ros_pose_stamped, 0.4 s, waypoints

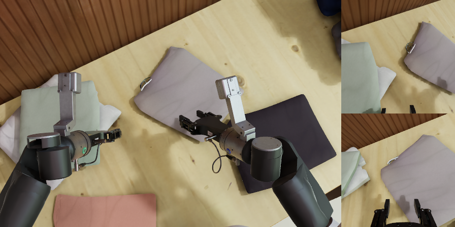R 398 -178 97, 75 21 -63, -7 -92 -39, 45. L 462 28 99, 25 -44 -86, -50 -82 28, 45. Camera 109 41 1092, 31 -17 -94, -48 -88 0
right_pose: {position: {x: 0.3979, y: -0.1784, z: 0.0966}, orientation: {x: -0.896, y: 0.115, z: -0.395, w: 0.169}}
right_gripper: {position: 0.0455}
left_pose: {position: {x: 0.4618, y: 0.0281, z: 0.0992}, orientation: {x: 0.938, y: -0.229, z: 0.178, w: 0.192}}
left_gripper: {position: 0.0450}

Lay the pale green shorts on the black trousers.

right_pose: {position: {x: 0.4786, y: -0.0341, z: 0.1038}, orientation: {x: -0.907, y: 0.153, z: -0.361, w: 0.153}}
right_gripper: {position: 0.0456}
left_pose: {position: {x: 0.5516, y: 0.1515, z: 0.1034}, orientation: {x: 0.943, y: -0.221, z: 0.215, w: 0.122}}
left_gripper: {position: 0.0464}
